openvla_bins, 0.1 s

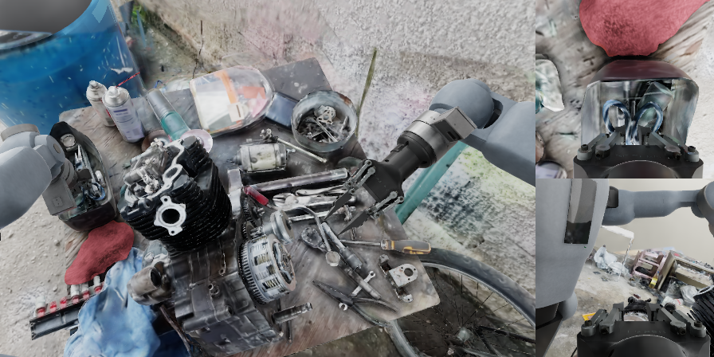R 109 74 612, -75 66 -9, -66 -75 4, 30. L -459 27 944, -15 20 97, -89 39 -22, 18. Camera 901, 0 -49 -87

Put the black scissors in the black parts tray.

128 128 128 128 128 128 75 128 128 128 127 128 128 73
